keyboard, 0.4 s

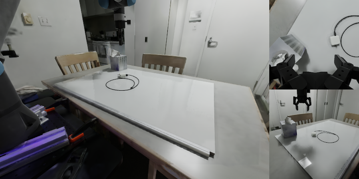R -105 58 924, 0 100 1, 3 1 -100, 85. Camera 296, 0 44 90, 100 1 0

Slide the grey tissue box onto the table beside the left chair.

> d16 f41 w92 e1
